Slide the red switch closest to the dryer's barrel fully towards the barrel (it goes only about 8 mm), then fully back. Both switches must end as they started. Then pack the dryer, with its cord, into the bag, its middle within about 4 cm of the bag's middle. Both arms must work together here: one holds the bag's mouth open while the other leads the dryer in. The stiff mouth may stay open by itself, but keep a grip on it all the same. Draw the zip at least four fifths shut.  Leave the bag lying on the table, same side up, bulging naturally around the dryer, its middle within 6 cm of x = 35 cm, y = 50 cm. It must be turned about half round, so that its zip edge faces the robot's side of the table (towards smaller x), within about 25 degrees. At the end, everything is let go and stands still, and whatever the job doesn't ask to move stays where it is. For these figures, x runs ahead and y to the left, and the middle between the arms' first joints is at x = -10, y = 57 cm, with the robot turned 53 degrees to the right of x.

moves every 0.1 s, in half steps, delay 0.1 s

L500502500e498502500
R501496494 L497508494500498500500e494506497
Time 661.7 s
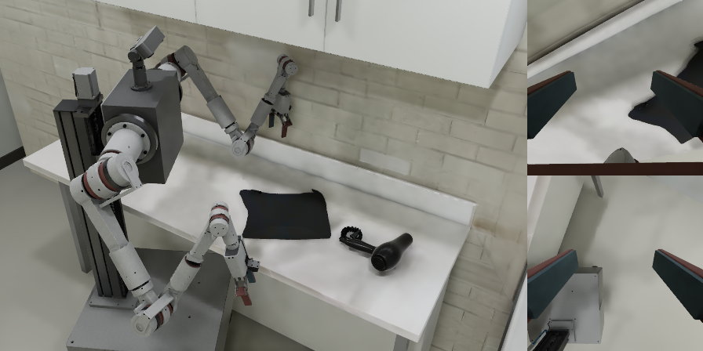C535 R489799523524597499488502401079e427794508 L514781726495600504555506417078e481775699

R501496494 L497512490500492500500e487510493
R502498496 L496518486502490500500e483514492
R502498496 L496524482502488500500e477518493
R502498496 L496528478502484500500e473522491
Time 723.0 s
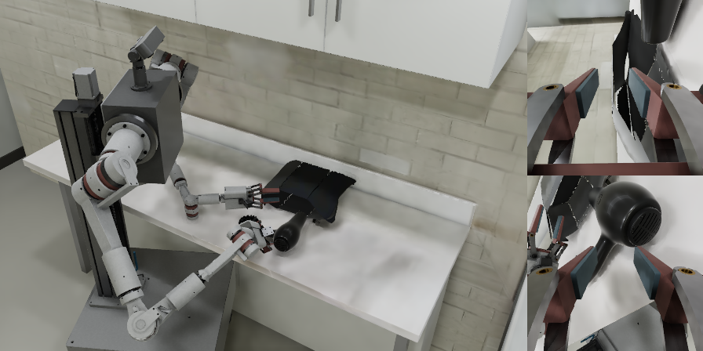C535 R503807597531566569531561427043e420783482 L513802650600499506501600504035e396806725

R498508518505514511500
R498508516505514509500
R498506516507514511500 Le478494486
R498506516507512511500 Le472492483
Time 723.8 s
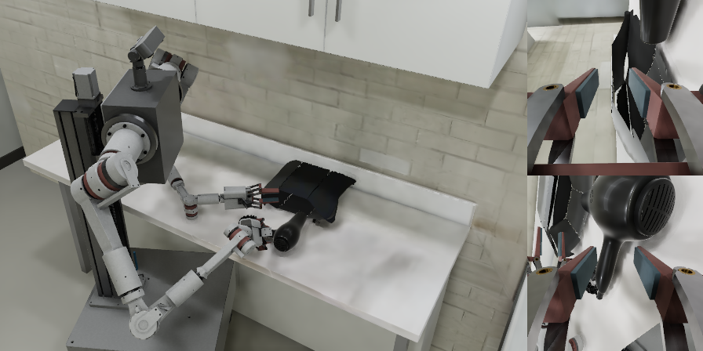C535 R503810603534564568508571430043e418788489 L513803650600499506501600504035e391805722

R499502510505508506500 Le483494488
R499502510505506506500 Le483494488
R499504506503506506500
R499502506502504504500
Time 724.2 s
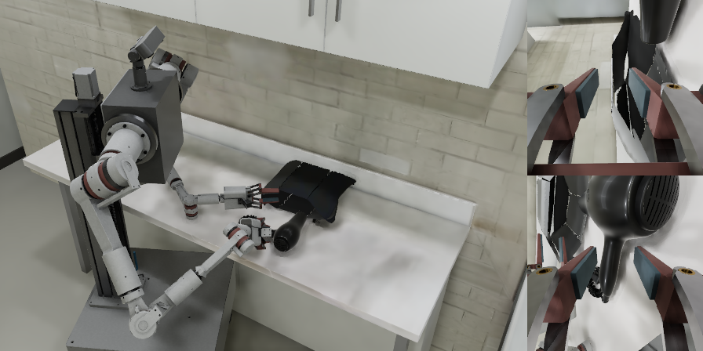C535 R502811605535565568500573431043e417790492 L513803650600499506501600504035e389804721

R499502506502504504500
R501502506502504504500
R500502504500504502500
R500502504500504502500
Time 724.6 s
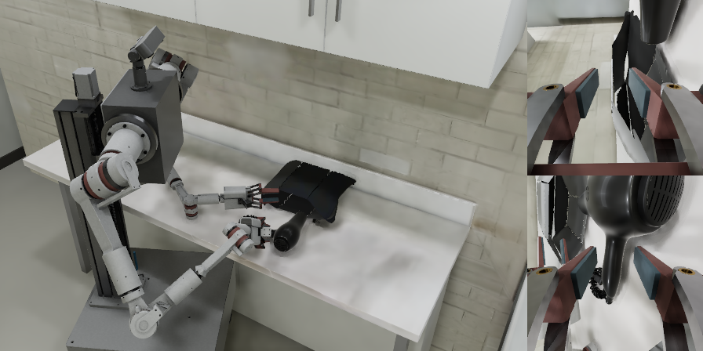C535 R503811606535565568496573432043e417791493 L513803650600499506501600504035e389804721

R500502504502504504500
R498502504502504504500
R498502504502504504500
R500502504502504502500
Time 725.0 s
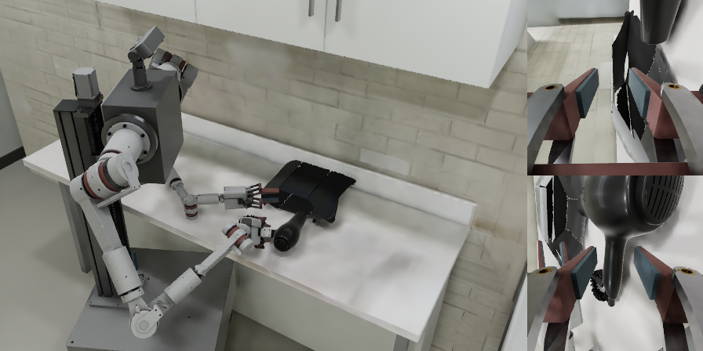C535 R502812607535564568492574434043e417792494 L513802650600499506501600504035e388804721

R500502504502504502500 Le493498493
R498502504500504504500 Le491498493
R500500504500504504500
R501500506502504502500e494510515
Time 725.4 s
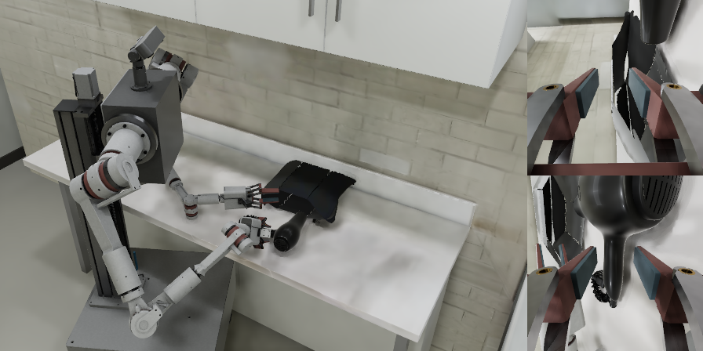C535 R502812608536565567488575435043e416793496 L513803650600499506501600504035e388804720

R500502504e491510513
hold
hold
hold
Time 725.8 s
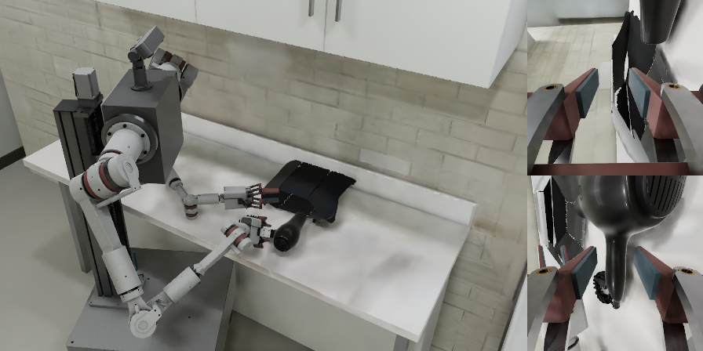C535 R503812608537564567487575435043e416794498 L513802650600499506501600504035e388804720

hold
R503504506500502502500 L509500505
R505508511 L513500511
R506510513 L514500513
R505510511500502500500 L513500511
R503506508 L509500507
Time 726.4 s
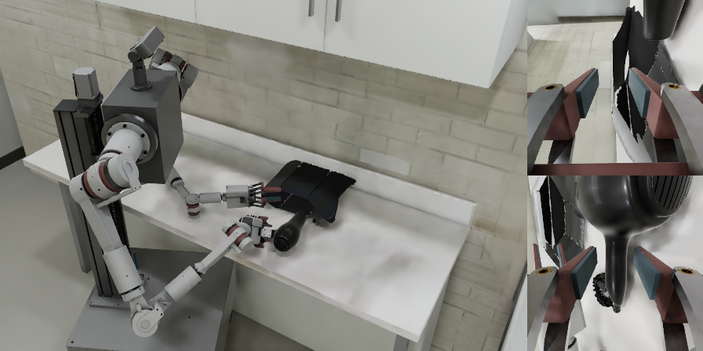C535 R504814610537565567485575435043e416795499 L516802652600499506501600503035e388804721

R503506508 L507500505
R505506507 L509498507
R503506508 L509498507
R503506508 L509500507
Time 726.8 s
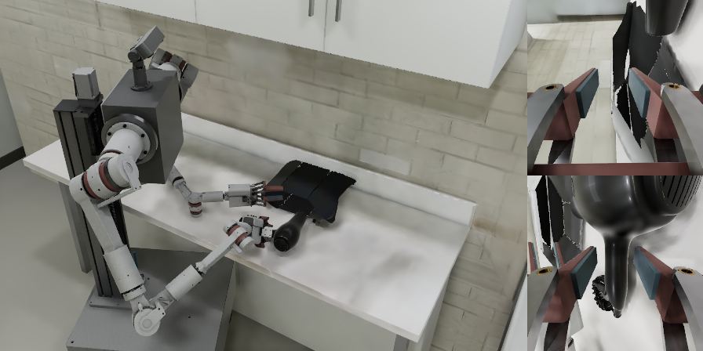C535 R504815612537565567485575435043e416796501 L518802654600499506501600503035e389804722

R503506506 L509500505
R503506506500502498500 L507500505
R503504506 L505500506
R500502504 L502500504
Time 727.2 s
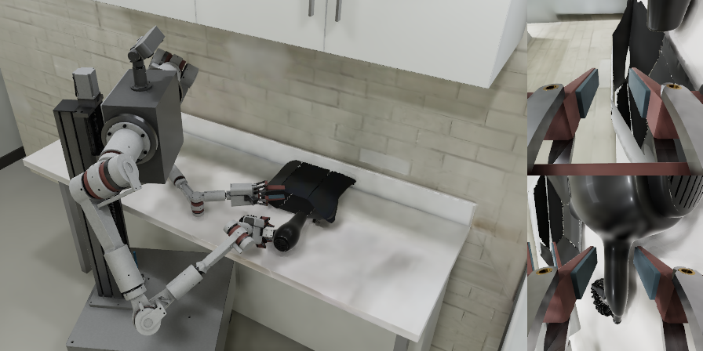C535 R505817613538565566485575435043e416796502 L519802655600499506501600503035e390804722

R502502502 L504500502
R502504504 L504500504
R500504504 L504498504
R500502504 L504498502
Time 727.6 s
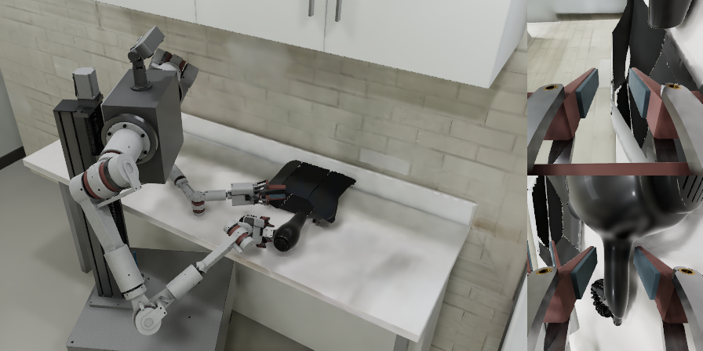C535 R505817614538565566485575435043e416796502 L520802655600499506501600503035e391805723

R502502504 L504500504e511502507
R502502504 L502500504e511504509
R500502502 L504500504
R500504502 L504500502
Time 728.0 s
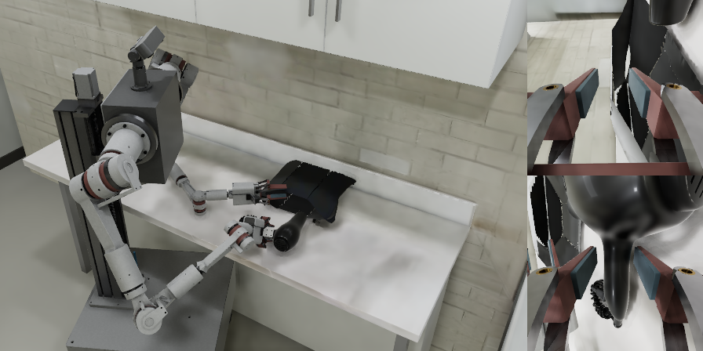C535 R506818614538565566485575436043e417797503 L521802656600499506501600503035e392805724

R502504504 L504498502
R502502504 L502500504
R502502504 L502500504
R502504502 L504498504
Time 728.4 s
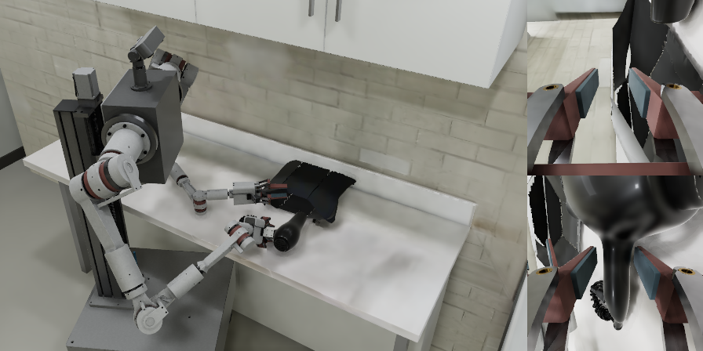C535 R506818615538565566485575436043e417797504 L521802657600499506501600503035e392805724

R500502502 L504500502
R500502502500500500460 L502500502500500500470
R500500502500500500460 L500500500500500500470
R500500500500500500468 L500500500500500500482
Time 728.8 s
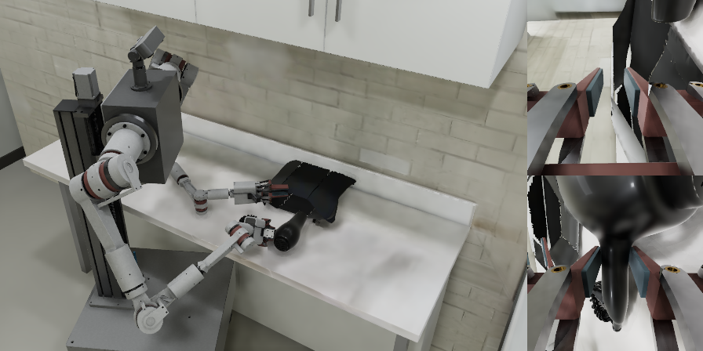C535 R506819615538565566484575436032e417797504 L522802657600499506501600503009e392805725

R500500500500500500469
R500500500500500500469
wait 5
R505490506
R507480511
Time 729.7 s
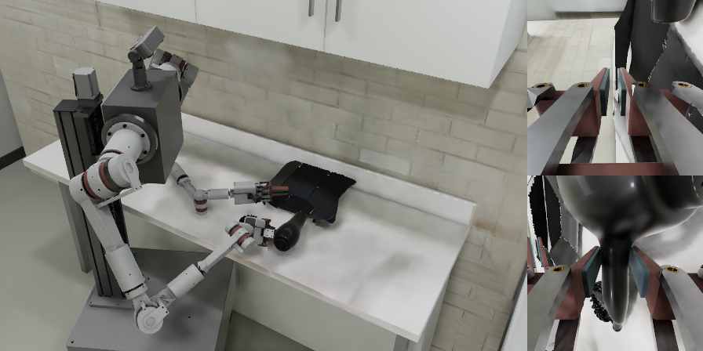C535 R506819616538565566484575435032e417797504 L522802657600499506501600503009e392805725

R505484509
R510492513
R514492520
R512492519
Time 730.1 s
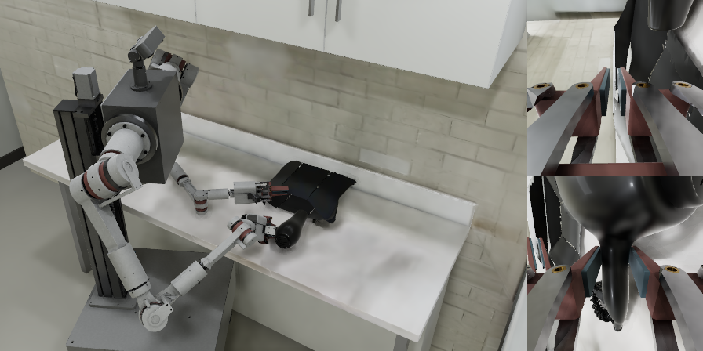C535 R508818618538566565484574435032e421797507 L522802657600499506501600503009e392805725

R512494519
R516496520502498500490
R512496519
R512498519498500502490
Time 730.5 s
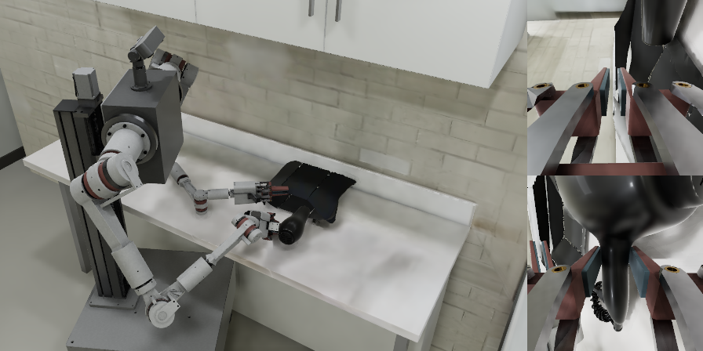C535 R511817622537565566485574435032e425797511 L522802657600499506501600503009e392805725

R515500522
R514496519498498500490
R510498517 L500494500
R512498519498500500490 L500488500
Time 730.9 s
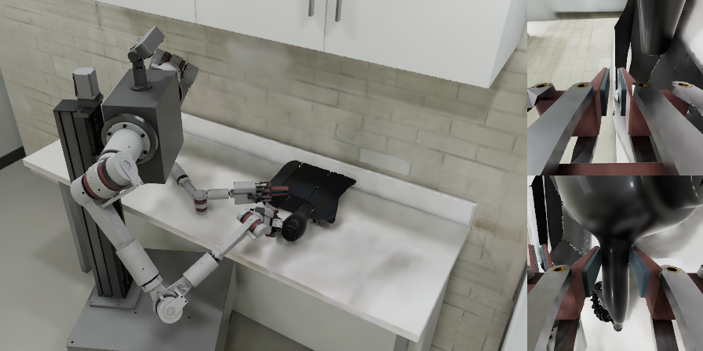C535 R513817626536567565485573433032e429797514 L522802657600499506501600503009e392805725

R510500517496500502490 L500486500
R508500513 L500488500
R505498506 L500490500
L500488498
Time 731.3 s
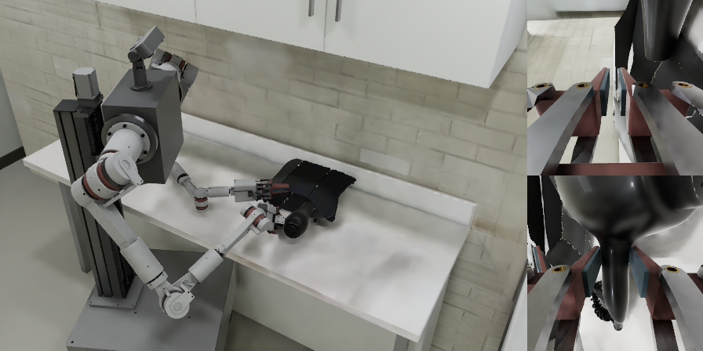C535 R515817629535568564485571432032e432796517 L522799658600499506501600503009e392805724

L500486498
L500488500
L498490500
L498492500
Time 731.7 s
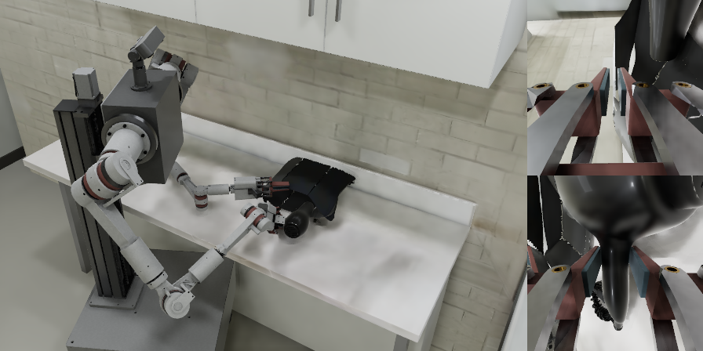C535 R515817629535568564485571432032e432796517 L522796658600499507501600503009e392805724

L500492500
L500492500
L500494500
L500494500
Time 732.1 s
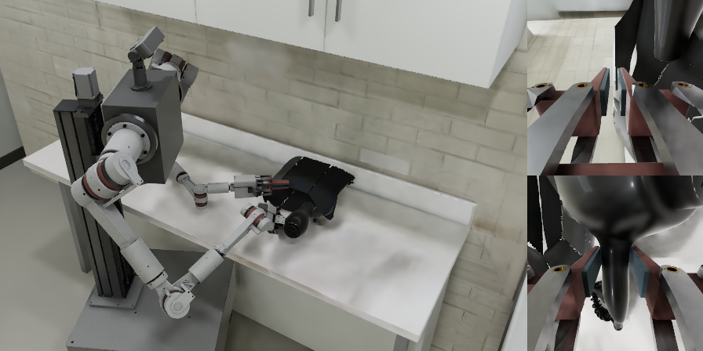C535 R515817629535568564485572432032e432796517 L522795658600499506501600503009e391805723

L500496498
L500496498
L500494500
L500494500
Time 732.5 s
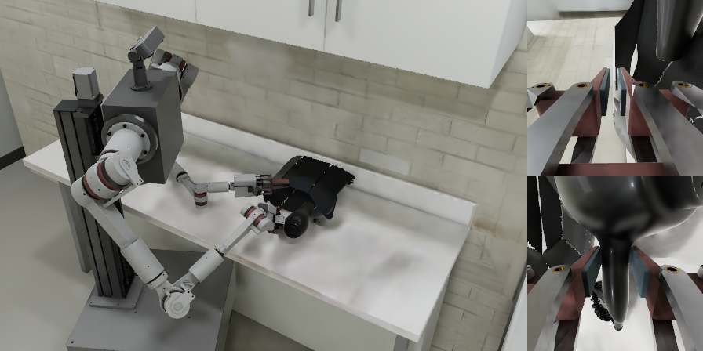C535 R515817629535568564485572432032e432796517 L522794658600499506501600503009e391805723

L500496500
L500496500
L500496500
L500496500
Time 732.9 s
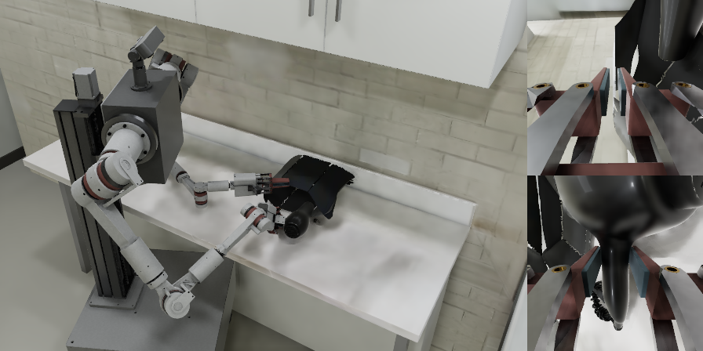C535 R515817629535568564485572432032e432796517 L522793658600499506501600503009e391805723

L500496500
L500496500
L500494500
L498496498
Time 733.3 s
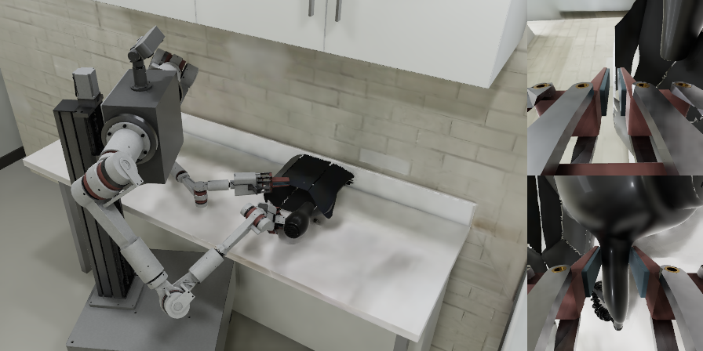C535 R515817629535568564485572432032e432796517 L522792658600499506501600503009e391805723

L498498500
hold
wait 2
R507490505512498497490
R513478509525498491490
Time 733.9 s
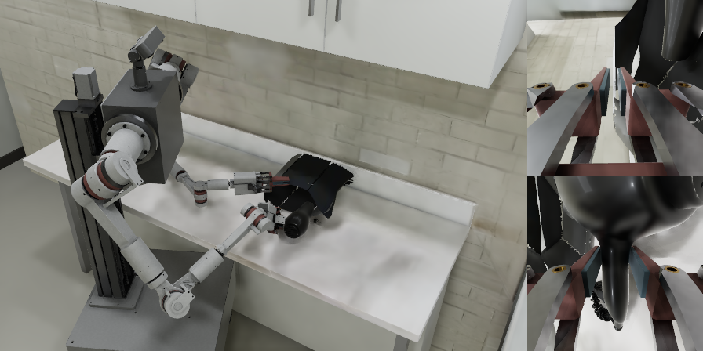C535 R516816630535565567486575435032e431797517 L522791658600499506501600503009e390805722

R508486503521502494490
R509496509512502499490
R514494519510500499490
R517492522512500499490
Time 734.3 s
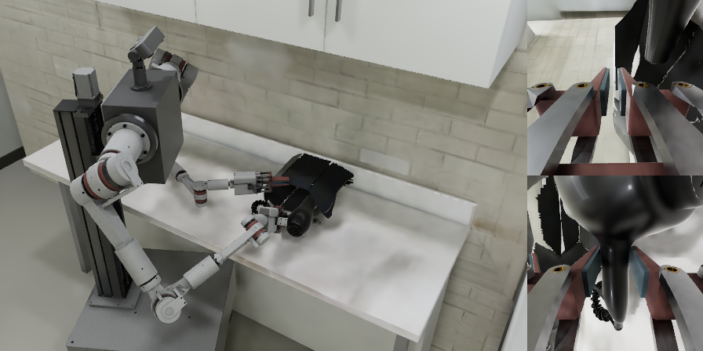C535 R519813632538555574488583445032e426798516 L522791658600499506501600503009e390805722

R510496515506500499490
R508500515504506502490
R512498521504510504490
R513498525504510504490
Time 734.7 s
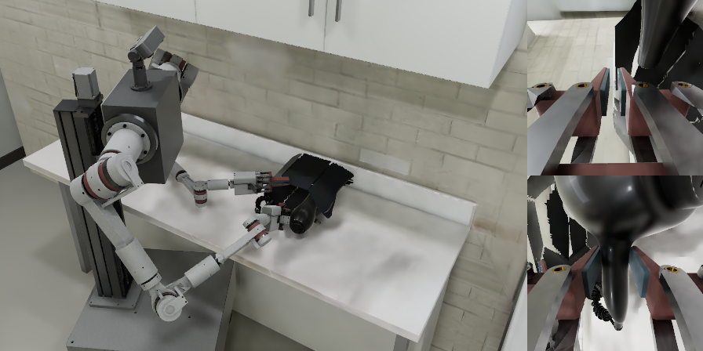C535 R521814635540553575484585449032e426799520 L522791658600499506501600503009e390805722

R508496519504506502490
R506496519502508504490
R510498521503514506490
R509496525504514504490
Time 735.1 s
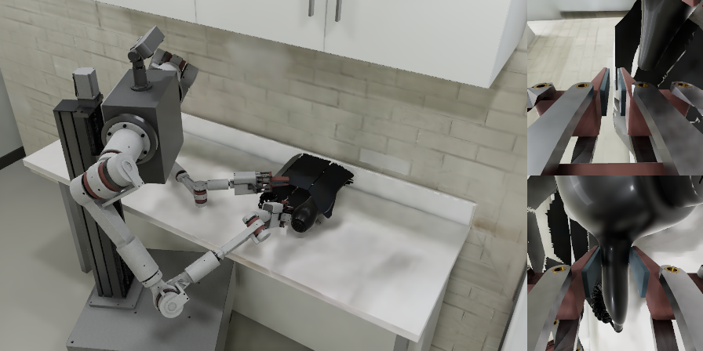C535 R524813640545552572477585453032e426801525 L522791658600499506501600503009e390805722

R508496519504510504490
R504496518504510504490
R506496517502514504490
R504498520502514504490
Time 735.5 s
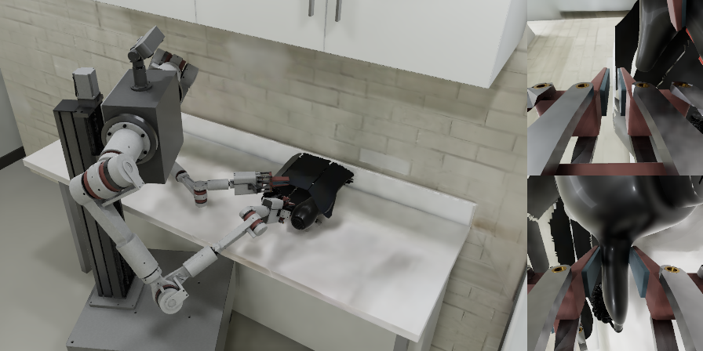C535 R525813644550552569471585457032e423802533 L522791658600499506501600503009e390805722

R504496518504512502490
R502496516502512502490
R501500508502506502490
R501498510502504502490
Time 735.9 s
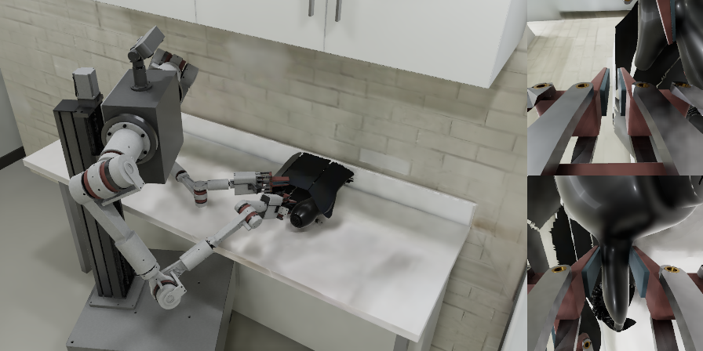C535 R526812647555551566466586462032e420804539 L522791658600499507501600504009e390805722

R501500510502508502490
R501498512504510502490
R499500510502508502490
R499500508502508502490
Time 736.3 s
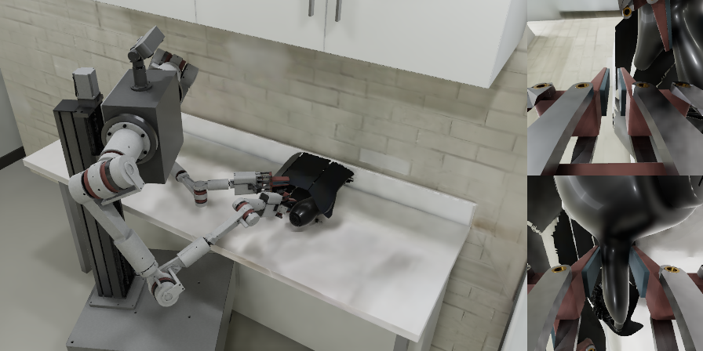C535 R526812649558551563463586464032e418804544 L522791658600499507501600503009e390805722

R501500508502508502490
R501500508502506502490
R501500506
R500500504502504500490
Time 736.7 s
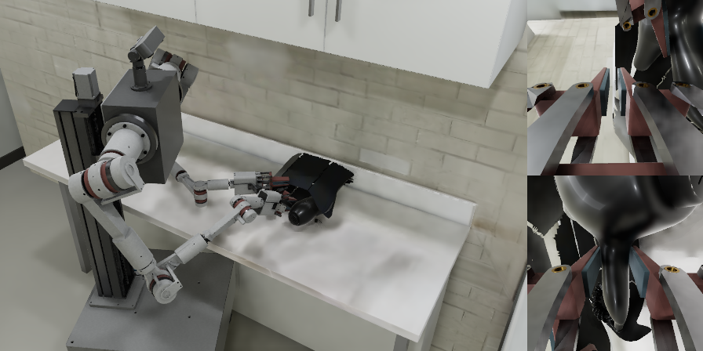C535 R526812650561551561462586467032e416805547 L522791658600499506501600503009e390805722

R500500504504506500490
R499502506504504502490
R500502504502504502490
R500500504
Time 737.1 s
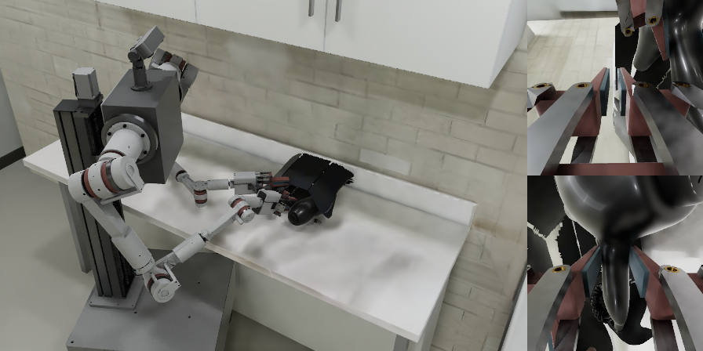C535 R527812651563550560461587469032e413805550 L522791658600499506501600503009e390805722

R498500504502504500490
R500500504502506500490
R499502506
R501502506502504502490
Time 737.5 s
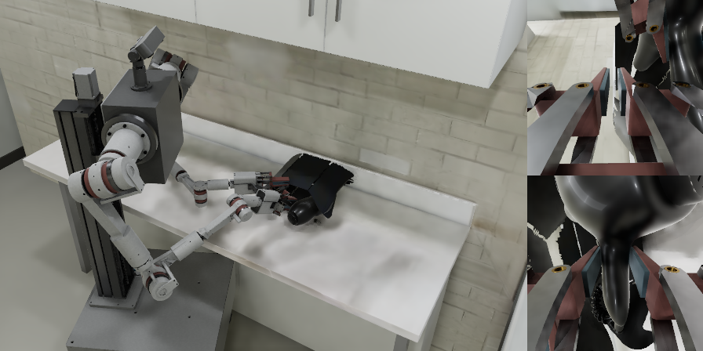C535 R527812652564549559460587471032e412805552 L522791658600499506501600503009e390805722

R500500504502504500490
R500500504504504500490
R500502502
hold
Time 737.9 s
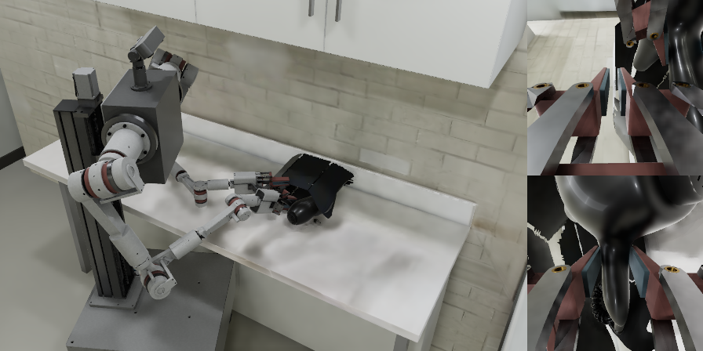C535 R527813653566548558460587473032e410805554 L522791658600499506501600503009e390805722

hold
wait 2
R500500500500502500514
R500500500500500500514
R500500500500500500512
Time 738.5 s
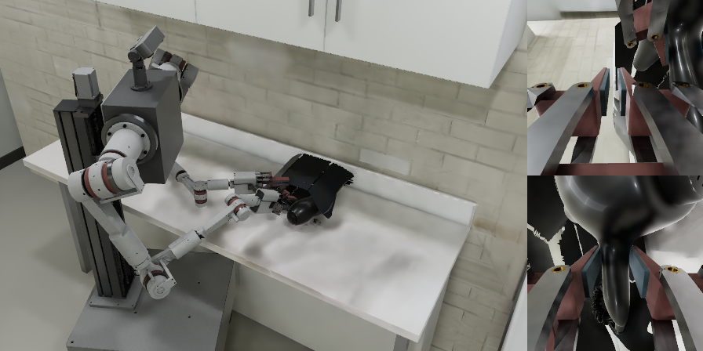C535 R527812653566548558459588475041e410805554 L522791657600499506501600503009e390805722

hold
hold
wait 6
R491494493
R485488488
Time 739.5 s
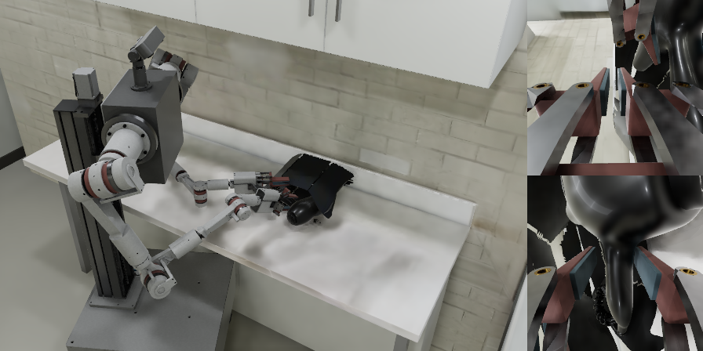C535 R527811653567548557459588474044e410805554 L522791657600499506501600503009e390805722

R489492489
R487490489
R482488486
R489492489
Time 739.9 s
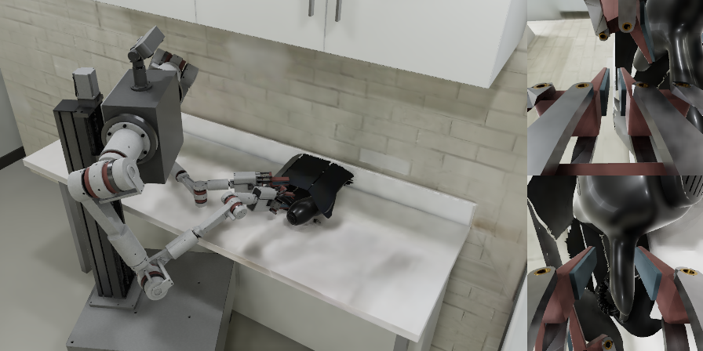C535 R524808651567547558460588475044e407806553 L522791657600499506501600503009e390805722

R488494487
R484490484
R488494487500498500500
R488498485496496496500
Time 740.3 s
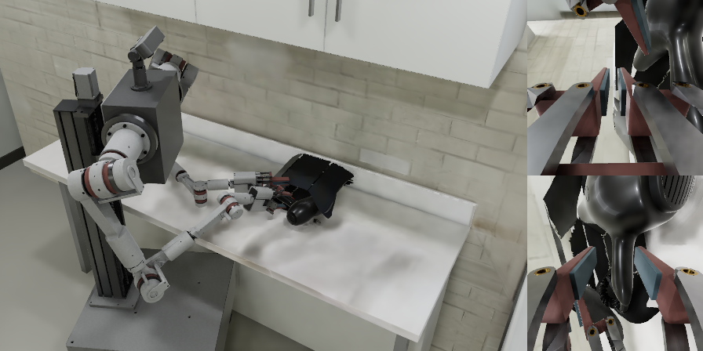C535 R521806648567547558460588475044e405806550 L522791657600499506501600503009e390805722

R486498480493496493500
R492498487
R494502485496498496500
R490502479491496493500
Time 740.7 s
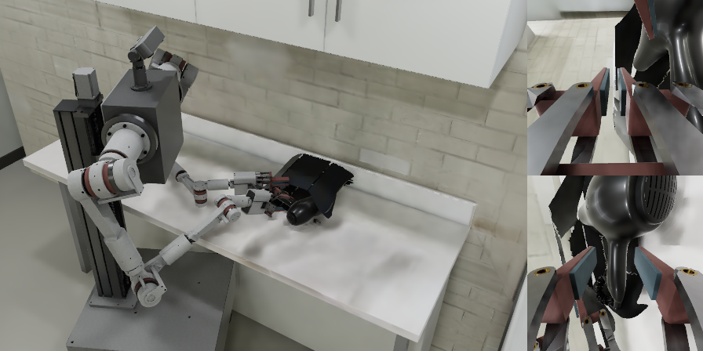C535 R519806644567546558464589470044e404807545 L522791657600499506501600503009e390805722

R489506475491494491500
R489506475491492491500
R489508475491494491500
R489506475491494491500
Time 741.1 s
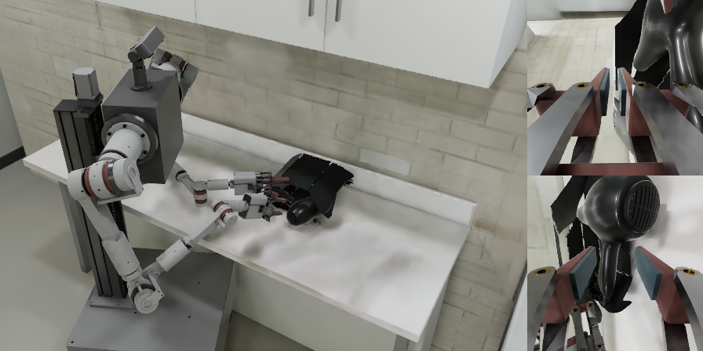C535 R517807639568546558472588463044e403807537 L522791657600499506501600503009e390805722

R489506475489492489500
R491506475486492487500
R495508474482490484500
R498508478479486478500
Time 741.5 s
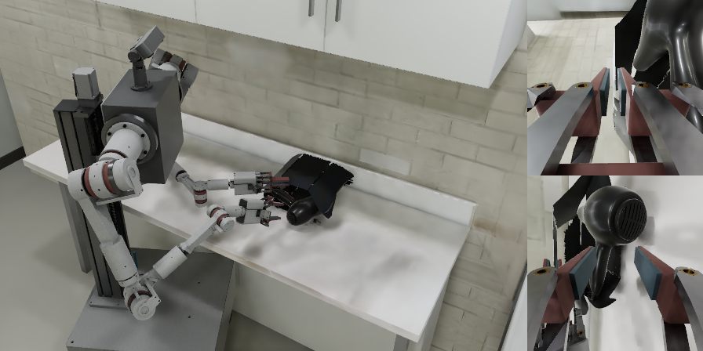C535 R515809634568545557484586452044e403806528 L522791657600499506501600503009e390805722

R500510482479484478514
R502510486477484478514
R505508487477486476509
R507508489477486478500
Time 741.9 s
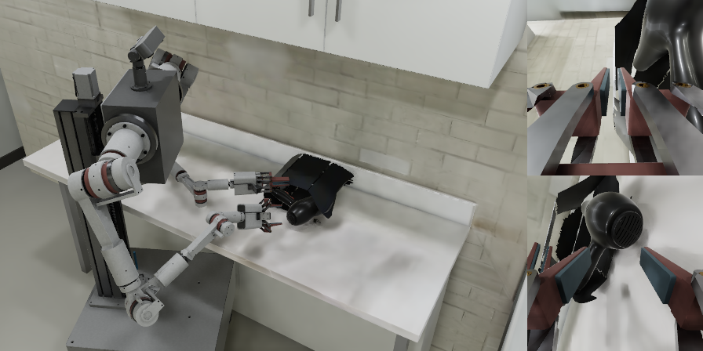C535 R515810631569542559505578438057e408803517 L522791657600499506501600503009e390805722

R507508491477484478500
R509506493477484476500
R509508495477486478500
R509508495477486478500
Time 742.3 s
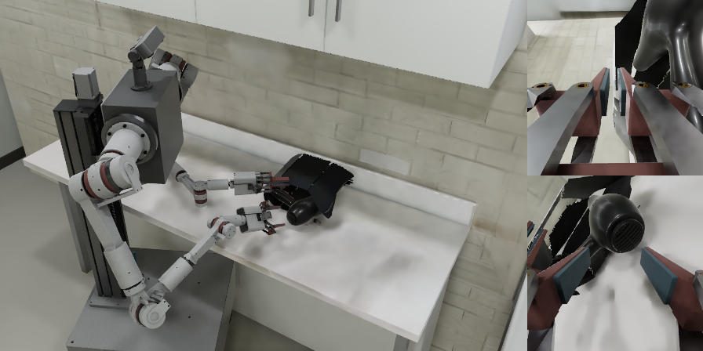C535 R516811630569540560526563427057e413800510 L522791657600499506501600503009e390805722

R509508495477484476500
R510506497479484478500
R506504497489492489500
R506504497489494489500
